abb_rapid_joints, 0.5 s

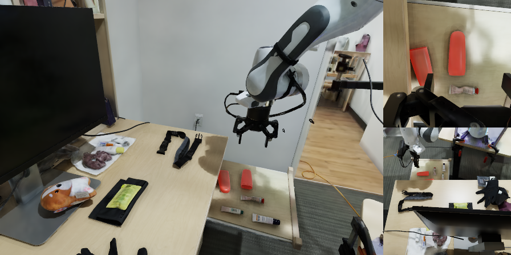R joints -48 34 11 -115 -13 149 -139, 482 -361 90, -1 -3 -100, -93 -37 2, 88. Camera 266 379 526, 49 -74 -46, -82 -57 5
MoveAbsJ [-47.8,34.5,11.4,-114.6,-12.5,148.9,-139.1], vmax, fine, tool0;
g_MoveTo 87.6;

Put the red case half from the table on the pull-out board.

MoveAbsJ [-50.2,29.7,13.7,-116.7,-9.6,145.6,-141.6], vmax, fine, tool0;
